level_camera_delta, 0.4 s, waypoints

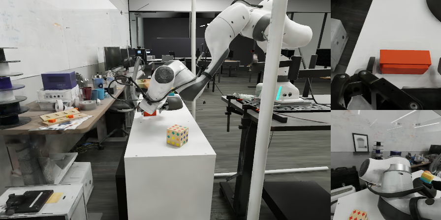R -73 304 935, -21 64 74, 96 0 28, 89. Camera 321, 0 30 96, 100 -1 0

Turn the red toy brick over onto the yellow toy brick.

R497501496500500500500
